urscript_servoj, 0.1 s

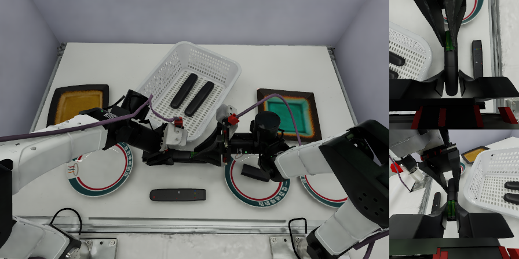R joints 27 103 30 61 -58 5, 250 -13 105, 6 99 -12, 96 -9 -28, 19. L joints -28 94 54 -26 44 57, 251 61 81, -7 -75 -66, -100 9 0, 35. Camera 1 5 707, 47 -1 -88, -2 -100 1
servoj([0.4690, 1.8002, 0.5167, 1.0671, -1.0202, 0.0887]) # right
rq_move(199) # right
servoj([-0.4859, 1.6408, 0.9372, -0.4487, 0.7596, 0.9998]) # left
rq_move(150) # left

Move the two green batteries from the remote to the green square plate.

servoj([0.4450, 1.7497, 0.5629, 0.9715, -1.0444, 0.2190]) # right
rq_move(240) # right
servoj([-0.4845, 1.6402, 0.9389, -0.4472, 0.7568, 1.0013]) # left
rq_move(255) # left
